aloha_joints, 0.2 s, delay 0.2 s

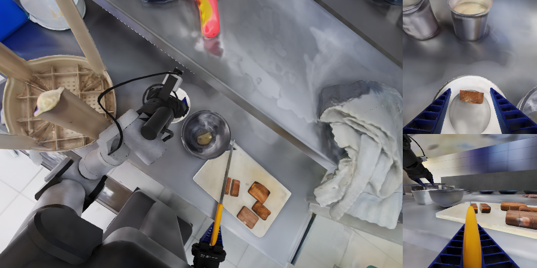R joints 36 -27 41 -87 -13 -68 -105, 151 -122 34, 91 35 21, 36 -93 0, 19. L joints -13 23 -3 -135 5 91 63, 438 266 110, 75 11 -65, 14 -99 0, 66. Camera 213 147 760, 24 -5 -97, 56 -81 18
[-0.219, 0.407, -0.045, -2.363, 0.092, 1.596, 1.104, 0.64, 0.637, -0.474, 0.723, -1.511, -0.222, -1.195, -1.837, 0.18]

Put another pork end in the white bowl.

[-0.208, 0.412, -0.094, -2.403, 0.119, 1.598, 1.135, 0.64, 0.637, -0.474, 0.723, -1.511, -0.222, -1.195, -1.837, 0.00]
